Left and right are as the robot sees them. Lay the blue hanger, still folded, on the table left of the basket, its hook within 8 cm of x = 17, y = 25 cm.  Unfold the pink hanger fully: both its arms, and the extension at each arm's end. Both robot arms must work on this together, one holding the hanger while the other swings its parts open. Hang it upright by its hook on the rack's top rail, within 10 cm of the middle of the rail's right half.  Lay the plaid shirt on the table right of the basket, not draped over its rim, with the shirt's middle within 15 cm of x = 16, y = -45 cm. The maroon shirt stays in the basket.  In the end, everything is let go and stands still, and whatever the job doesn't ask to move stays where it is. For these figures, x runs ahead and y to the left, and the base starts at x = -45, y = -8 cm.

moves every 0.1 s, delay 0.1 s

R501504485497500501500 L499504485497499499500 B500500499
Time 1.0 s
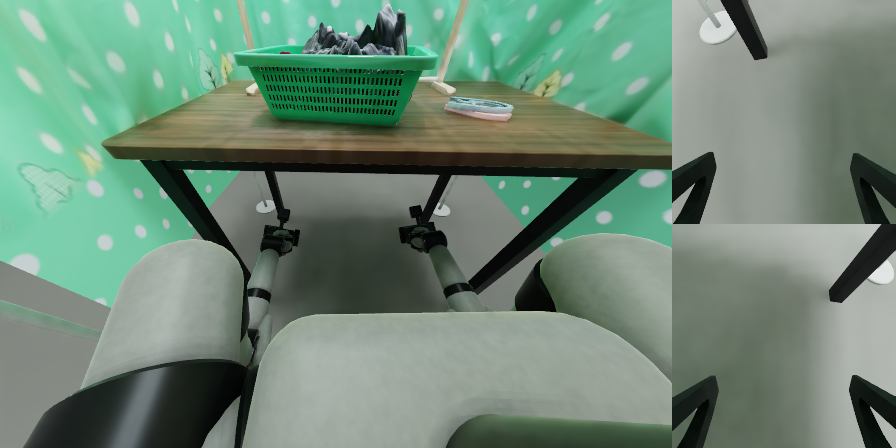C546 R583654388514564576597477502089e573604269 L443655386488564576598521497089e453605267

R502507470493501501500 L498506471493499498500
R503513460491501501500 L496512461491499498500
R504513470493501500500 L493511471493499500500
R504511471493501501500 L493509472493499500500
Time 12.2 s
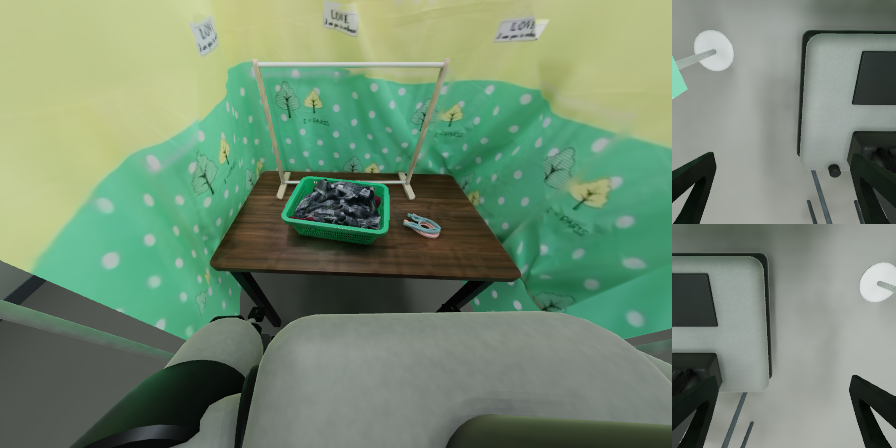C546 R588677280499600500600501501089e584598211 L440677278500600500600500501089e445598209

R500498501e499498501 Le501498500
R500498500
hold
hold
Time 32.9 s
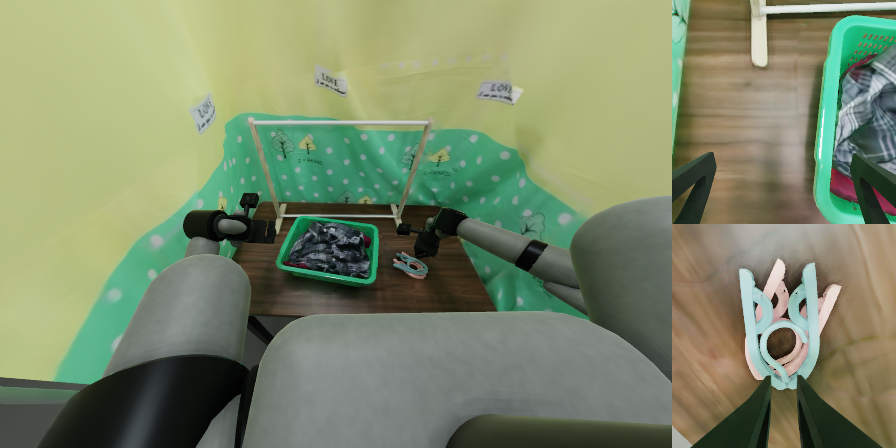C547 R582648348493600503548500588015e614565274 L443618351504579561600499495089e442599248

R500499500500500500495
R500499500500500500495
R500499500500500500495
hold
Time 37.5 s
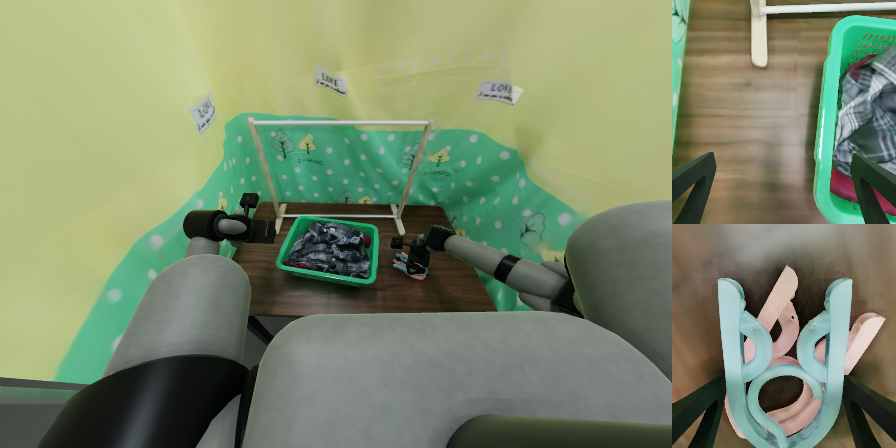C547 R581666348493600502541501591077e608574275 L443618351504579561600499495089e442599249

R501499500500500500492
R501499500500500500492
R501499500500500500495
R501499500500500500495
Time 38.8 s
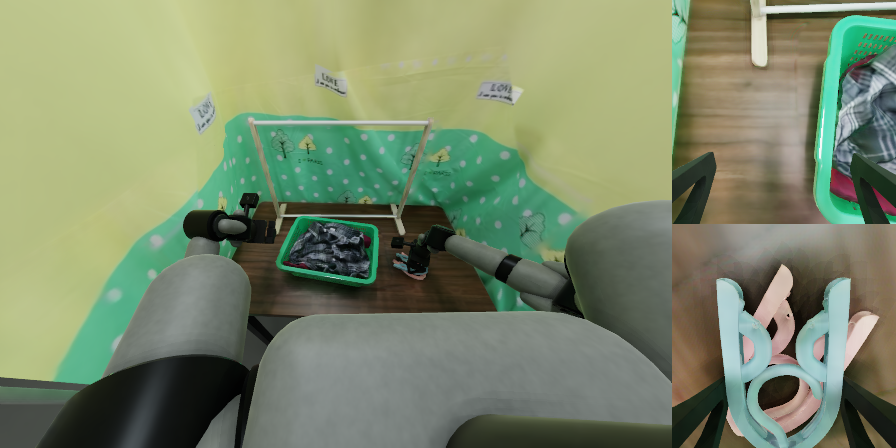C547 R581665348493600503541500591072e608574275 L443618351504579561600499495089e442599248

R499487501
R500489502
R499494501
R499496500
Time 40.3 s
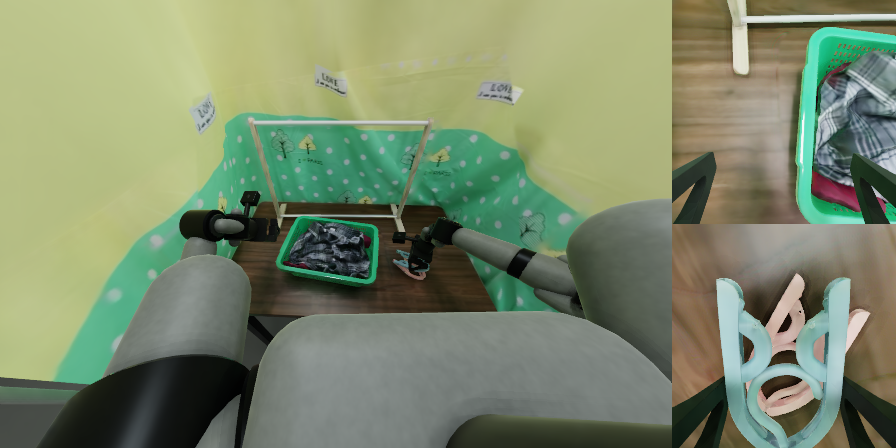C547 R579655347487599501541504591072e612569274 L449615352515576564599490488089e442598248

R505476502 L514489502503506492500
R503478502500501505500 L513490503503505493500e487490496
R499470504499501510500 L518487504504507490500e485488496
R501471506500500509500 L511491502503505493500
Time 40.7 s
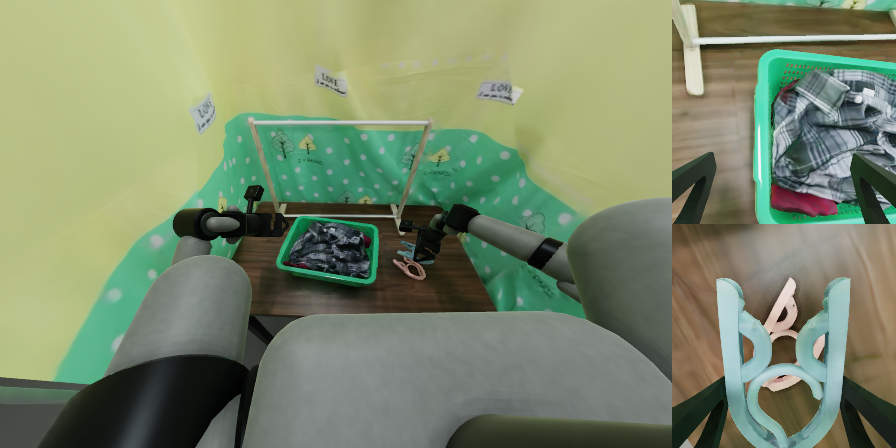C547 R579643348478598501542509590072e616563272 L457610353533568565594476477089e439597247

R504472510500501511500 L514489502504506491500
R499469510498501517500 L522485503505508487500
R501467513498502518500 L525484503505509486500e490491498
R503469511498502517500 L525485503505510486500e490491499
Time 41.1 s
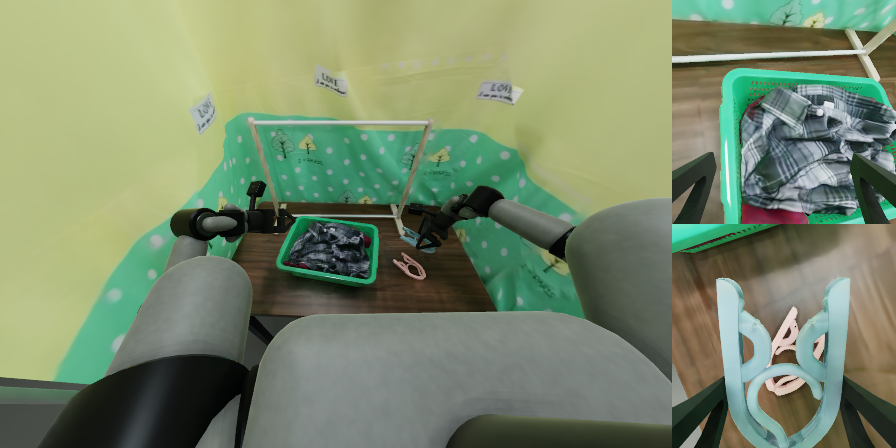C547 R579630353459591499540519590072e619559271 L464605355548558565588465466089e437595247

R495471510499502518500 L526487502505510487500
R493471510499502518500 L527488502504510486500
R487475508498502518500 L528488503505510486500
R482477506498502519500 L527488503505509486500
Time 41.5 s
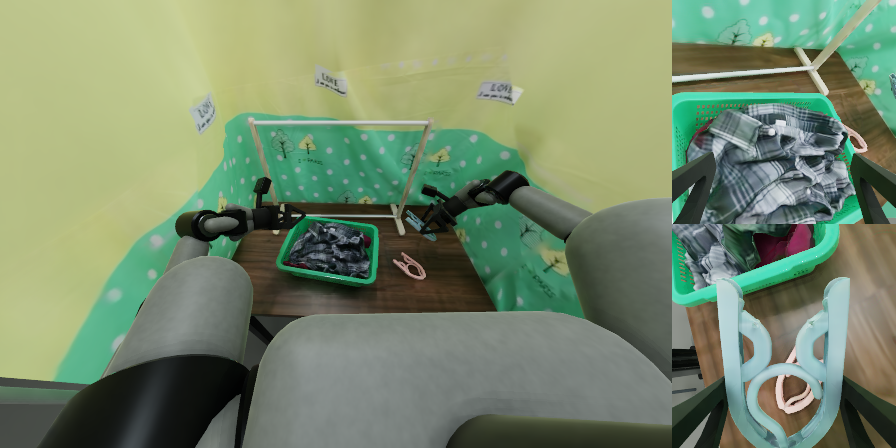C547 R577617357438578499536531588072e619558271 L475601355567543561574452452089e435594247

R473478505499501520500 L528487503506509486500
R471481504498501519500 L527488504506509486500
R467486502498501519500 L527490503506510486500
R465487501498502518500 L525490503506509487500
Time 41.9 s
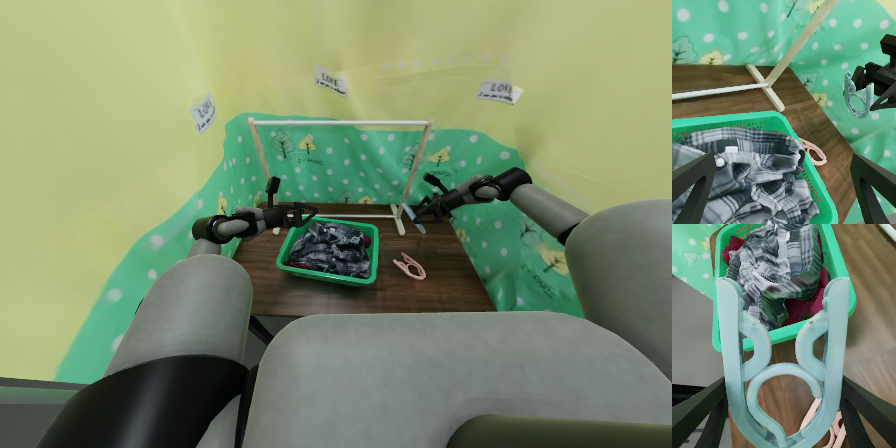C547 R567608359419559498528541587072e618561273 L487597356581524553556443440089e436594248

R476493500498502512500 L516492502504505492500
R475493500499501511500 L517493502504505492500
R470489501499502514500 L521492503505507489500
R473491500499502512500 L519494501503507491500
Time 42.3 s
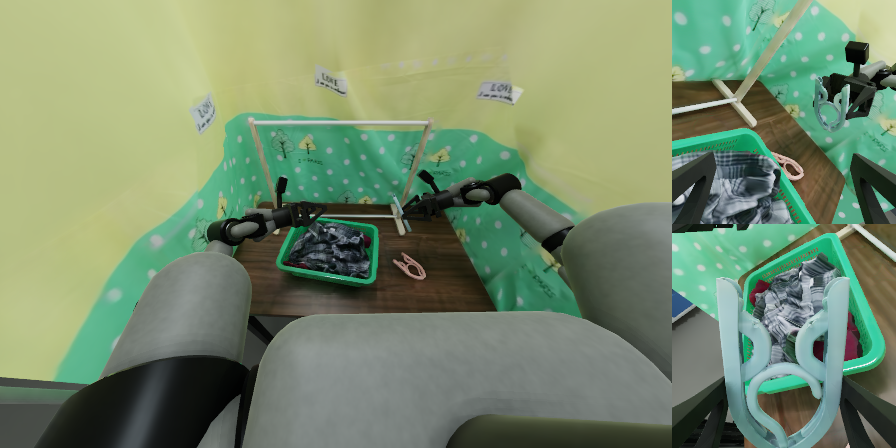C547 R556603359409542498520549585072e615567273 L495595357588509546542440432089e438595250

R473494500499502512500 L517493502504506491500
R470491501499502515500 L521491503506507489500
R473491500499501513500 L519494501504506491500
R474492500499502512500 L517493501504505492500
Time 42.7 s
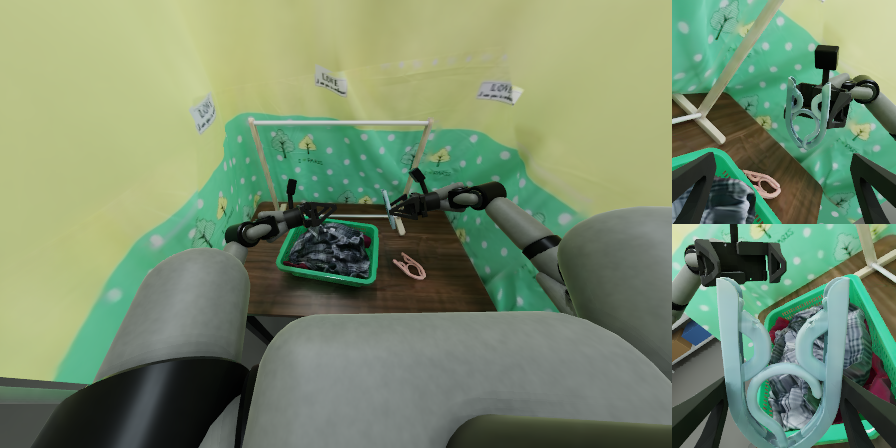C547 R545599358403525498512553584072e611574273 L503594357593495538527438426089e442597253

R475490502499502512500 L517492502505506491500
R474491501499501512500 L519494501504507491500
R484496500499501507500 L509495502502503495500
R488497500499502506500 L507493502503502496500
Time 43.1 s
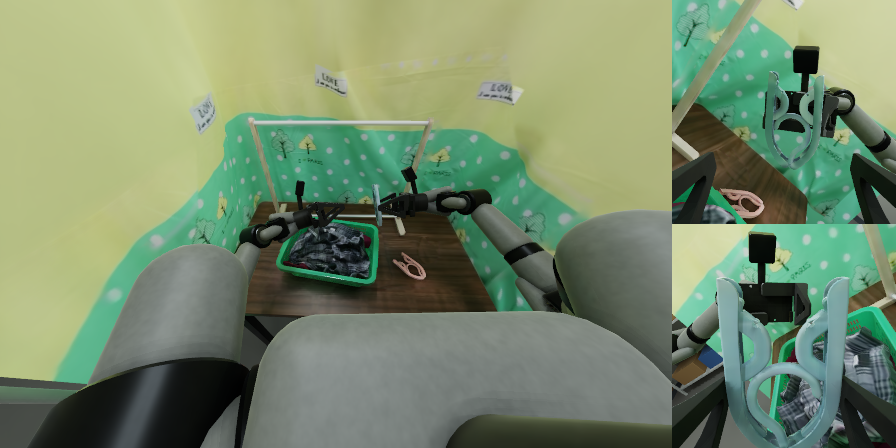C547 R536595358401510499505555583072e606580273 L510593358594484531515439422089e445598257

R488496500499502506500 L509494501503503495500
R486496500499501507500 L510496500502504495500
R489497501500501505500 L507496500502503496500
R491498501500501504500 L505495501503502497500
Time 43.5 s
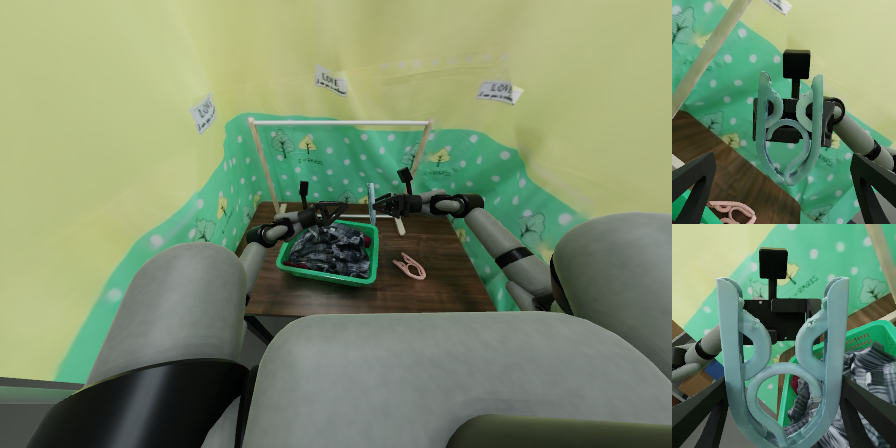C547 R531593358400503500501557582072e604583273 L513592358594478527508440420089e447599259

R492499501499501504500 L506495500502502497500
R492499500499501504500 L506496500502502497500
R492499501499502504500 L505496500502502497500
R493499501500502504500 L505496501502502498500
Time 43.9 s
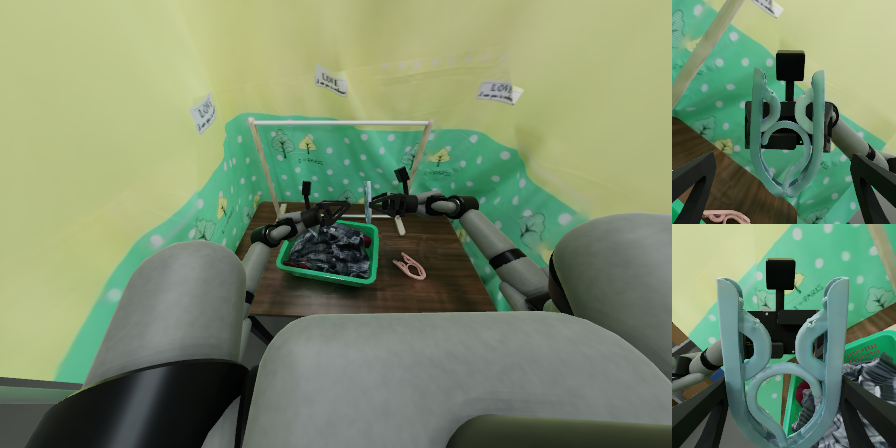C547 R528592358400498500499557582072e602584273 L515592358593474524505441419089e449599260

R496500500 L503496500
L501496500
L500497500
L500497500
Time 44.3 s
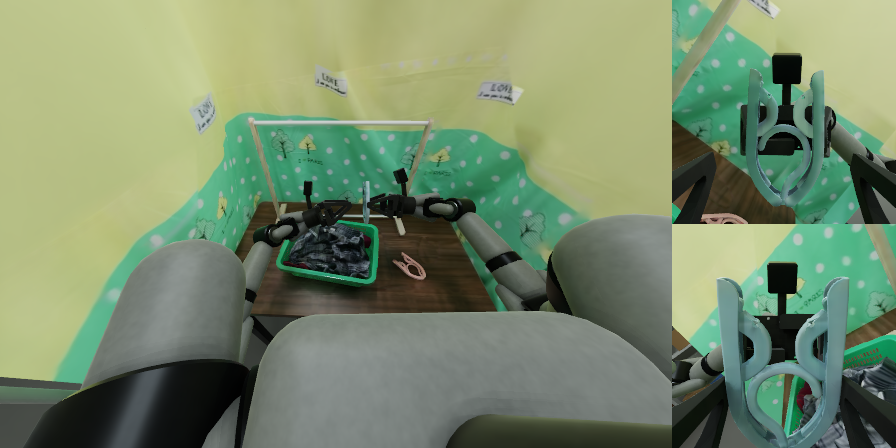C547 R527592358400496501498557582072e601586273 L516592358593473523503442419089e449599261

L500497500
L500497500
L500498500
hold
hold
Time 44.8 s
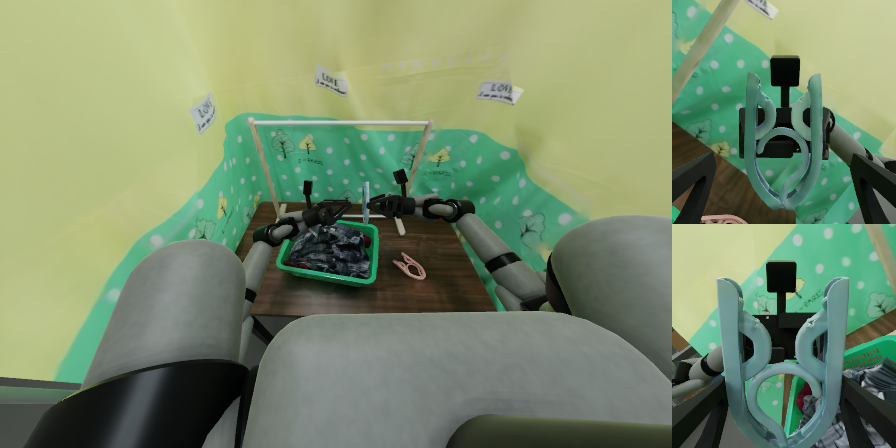C547 R527593358400495502499557582072e601586273 L516591358593472523503443418089e449599261

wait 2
L509495502
L518492505501499499500
L521491506
L515493507500499499500
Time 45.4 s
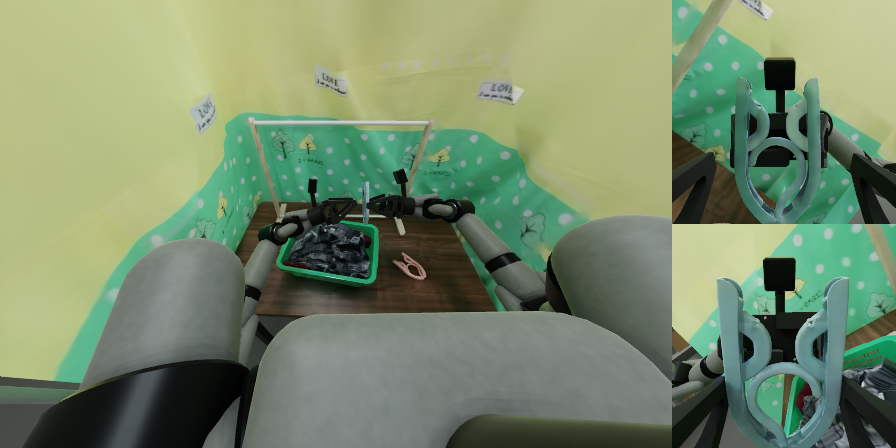C547 R527593358400495502499557582072e601586273 L521589359593470521501444417089e451599262

L511495507
L506497505
L506497504
L506498504
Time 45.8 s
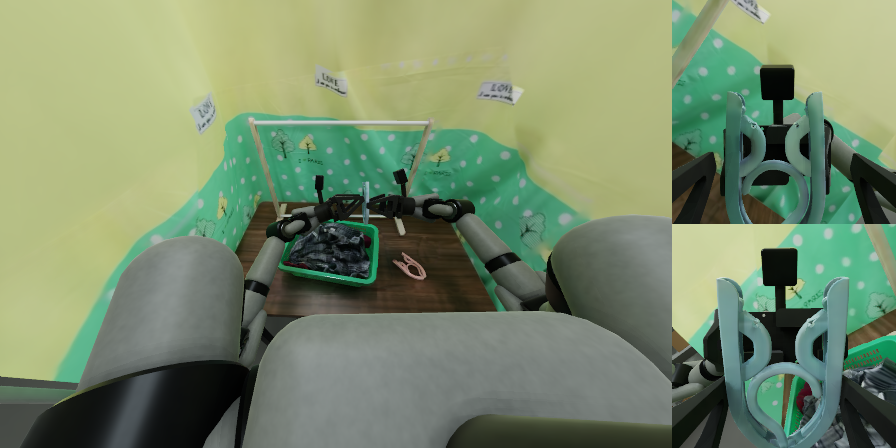C547 R527593358400495502499557582072e601586273 L525587360593469521500444417089e454600265

L507498504
L506498504500498500500
L506498504
L507498504
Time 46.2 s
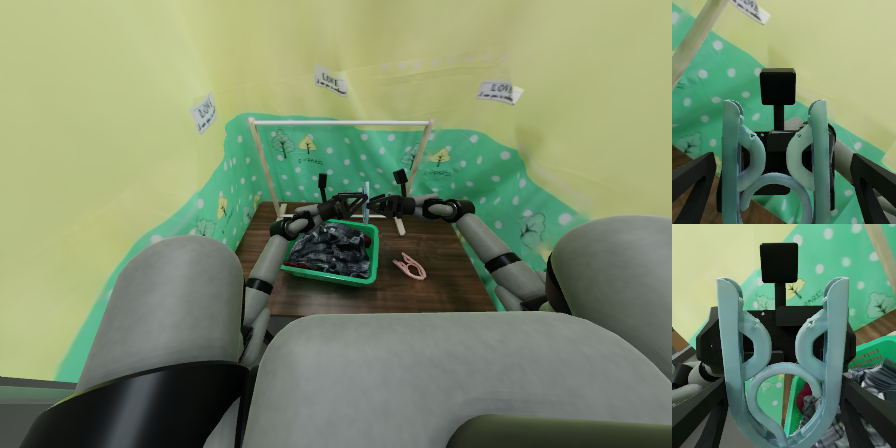C547 R527593358400495502499557582072e601586273 L528586361593469521500444417089e456600266

L504500503
L501500503499499501495
L499501502499499501495
L499501502499499501492
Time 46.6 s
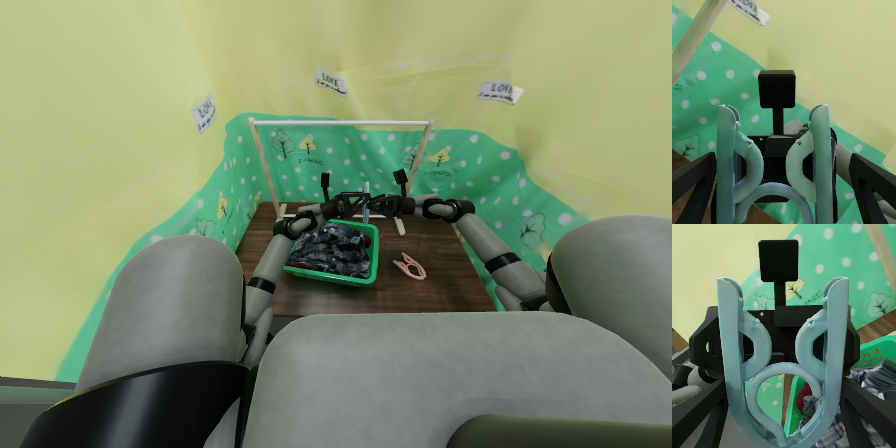C547 R527593358400495502499557582072e601586273 L529585361592468521500445417086e457600266

L499501502499499501492
L499501502499499501492
L499500501500499500492
L499500501500500500492
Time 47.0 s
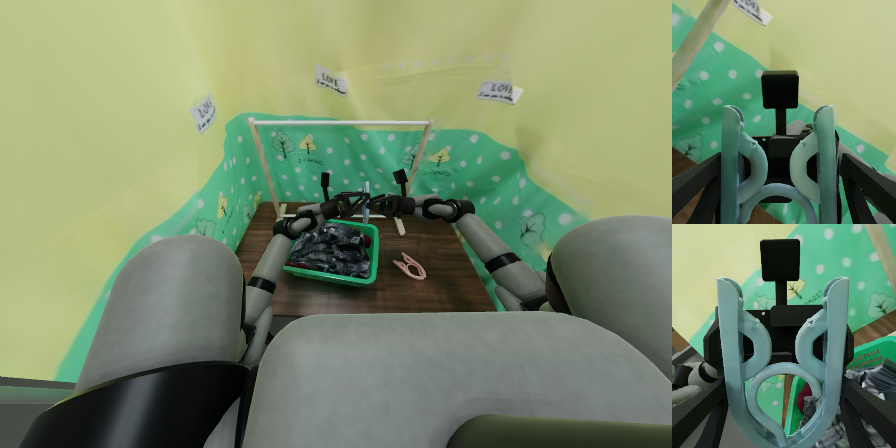C547 R527593358400495501498557582072e601586273 L529586362592469522501444417074e457600266

L500499500500500500492
L500499500500500500492
L500498499500500500495
L500499499500500500495
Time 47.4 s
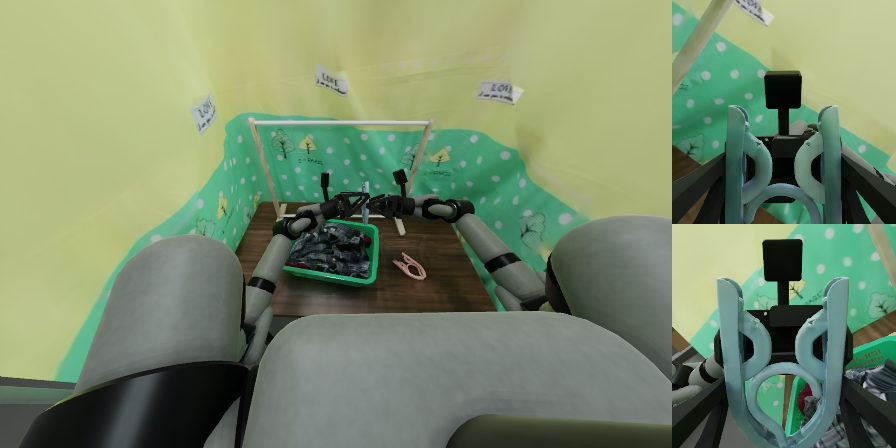C547 R527593358400495501498557582072e601586273 L529586362592469523502444417069e457600266

L500499500500500500506
hold
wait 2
R500499500500500500519
R500499500499500500519
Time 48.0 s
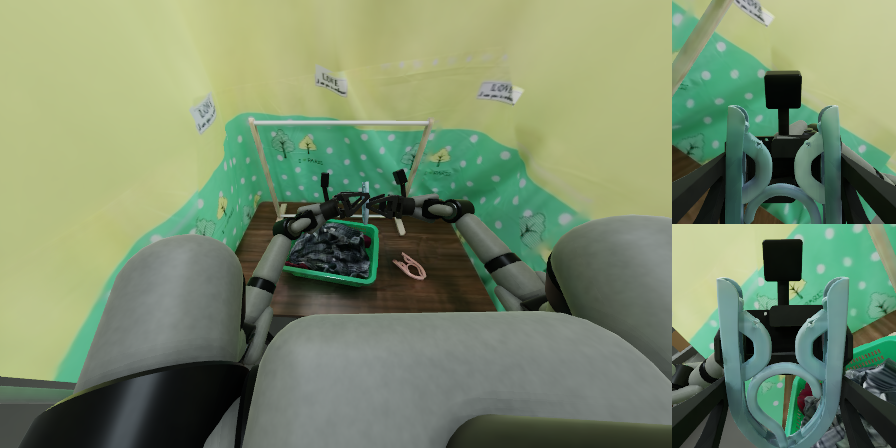C547 R527593358400495501498557582074e601586273 L529586362592469523502444417069e457600266

R500499500500500500513
hold
hold
hold
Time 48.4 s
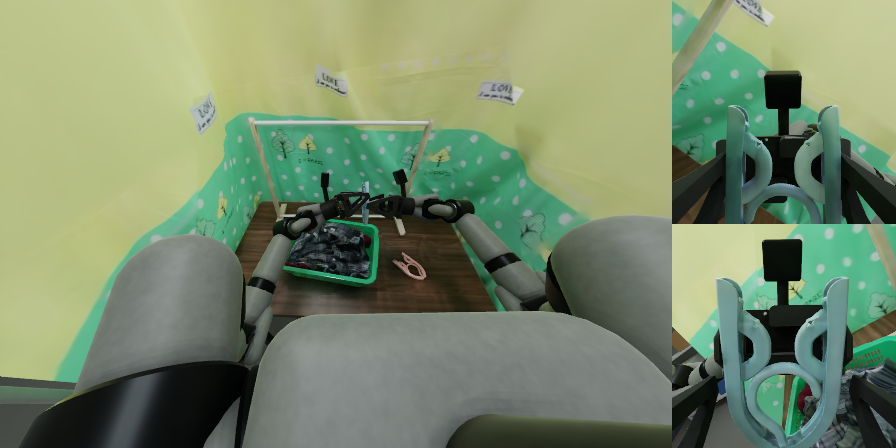C547 R527593358400495501498557582089e601586272 L529586362592469523502444417069e456600266

hold
R514501500499500497500 L486504497498497504500
R529504499499501494500 L472509495495494508500
R537506500500502493500 L465514495494493509500
R530510499500503488500 L469518495492492511500
R522515498499504483500 L471516496491491513500
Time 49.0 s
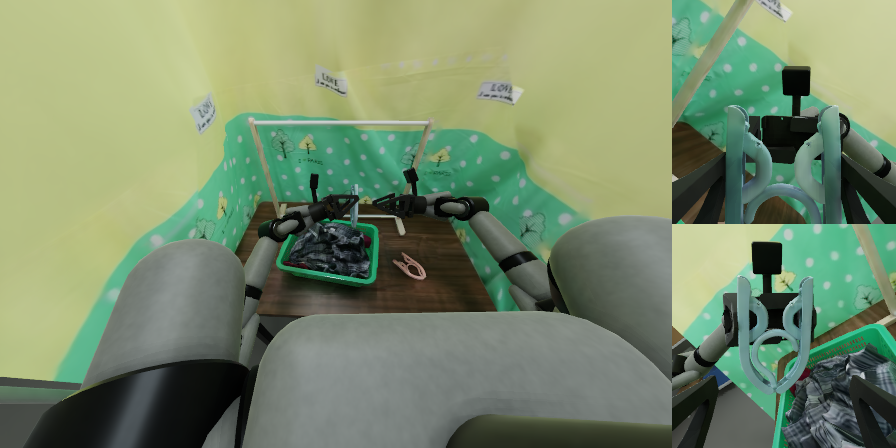C547 R536594359400502504504557582089e605583271 L519589361593480531514441421069e451600261

R519517498498506479500 L471514499491490514500
R519516499499506479500 L474515501491489514500
R518517498499505480500 L476515500491490514500
R519518499499506480500 L476514500492490513500
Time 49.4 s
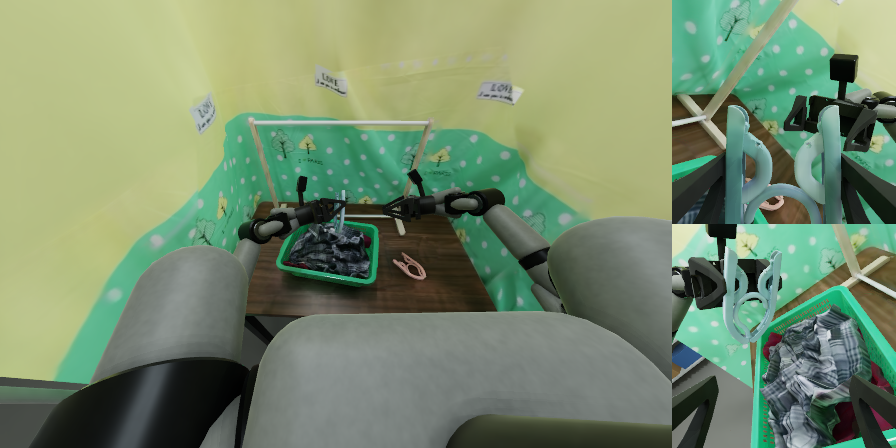C547 R543600358405528511525554580089e611578269 L508595361589503546537436432069e446599255

R520517498499506479500 L475513501492490514500
R521517497500505479500 L476513500491490514500
R524520495500505480495 L474512501491490514500
R525522493499506480495 L474511501492490513500
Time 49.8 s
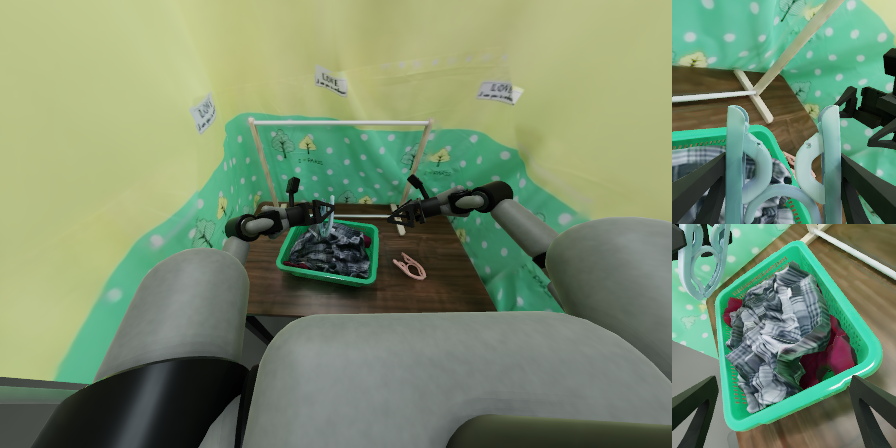C547 R550608358417553518545544577088e615574267 L498600361579526556558438447069e444599254

R527526490498505481492 L476511501493490513500
R528528488499505482493 L477510501494491512500
R522522490499504486495 L484506500495494508500
R519521487498503489492 L484505501496495508500
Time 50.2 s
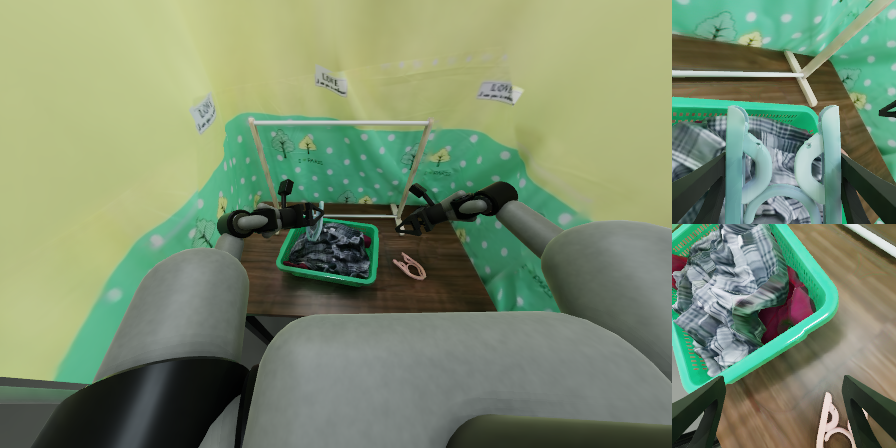C547 R560617355434571524561531573078e618571264 L488606361565545562575446462069e444599254

R524522488499503487492 L483505501496494509500
R526526485498503486492 L481504502496493510500
R527527485499504486492 L481504501496494509500
R527526486499504486492 L480505501496494510500
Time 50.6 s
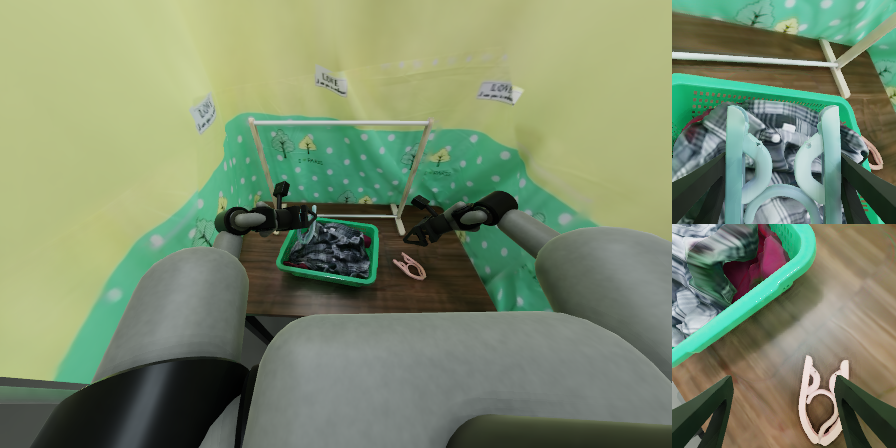C547 R569626352448582526568521570066e619570261 L481610361553557563584454472069e445599255

R526526485498504486492 L478506501496494510500
R527524486499504486492 L479507501496494510500
R525525484499503487492 L476508501496493511500e511504506
R526526483498503487492 L475508501496493511500e514505507
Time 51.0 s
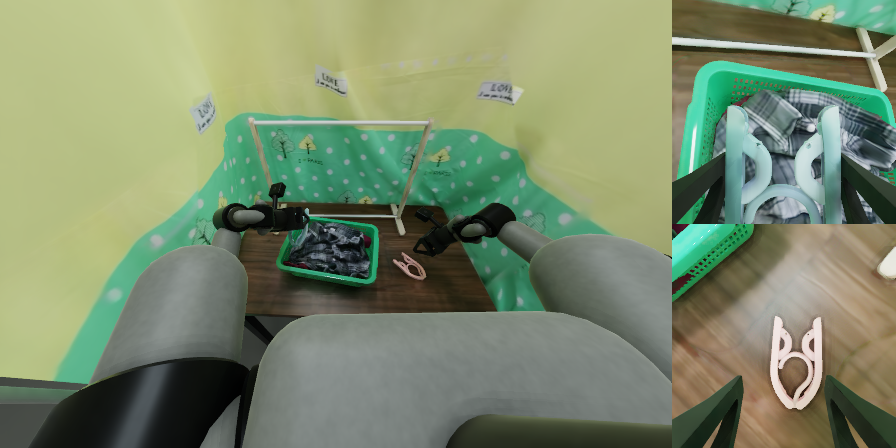C547 R579635348466589529575507565053e620570257 L473614361539567563592465481069e446599256

R516516489498502491494 L473509501495493512500
R505505495499500497500 L468511501495492515500
R502499499 L464513500494491516500
R502499499 L465515498493491515500e511502506
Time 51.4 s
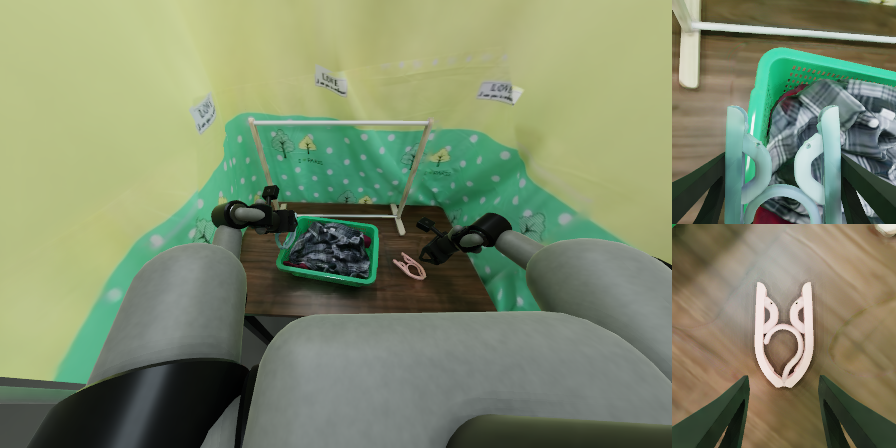C547 R584641344475593528577502564046e621571256 L461618361519577561598482493069e449600259

L479509499496494509500
L480508498497495505500
L472511495496493505500
L466513493495492506500e506502500
